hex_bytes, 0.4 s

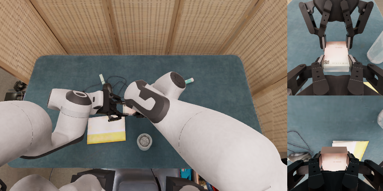R -41 750 229, -48 87 -4, 9 0 -100, 47. L -92 743 225, 76 65 7, 9 0 -100, 47. Camera 883, 0 93 37, 100 0 0

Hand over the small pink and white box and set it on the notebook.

8067FC8038008008006697F67FB7FC80080080072C
